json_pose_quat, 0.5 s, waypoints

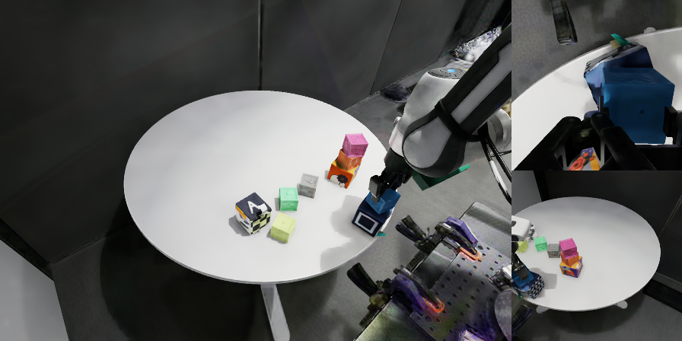R 362 -75 128, 0 -1 -100, 21 98 -1, 48. Camera 218 488 676, 55 -45 -70, -62 -78 1
{"arm": {"position": [0.362, -0.075, 0.128], "rotation": [0.001, 0.108, 0.994, -0.004], "gripper": 0.048}}

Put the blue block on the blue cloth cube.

{"arm": {"position": [0.364, -0.076, 0.119], "rotation": [-0.001, 0.107, 0.994, -0.001], "gripper": 0.087}}
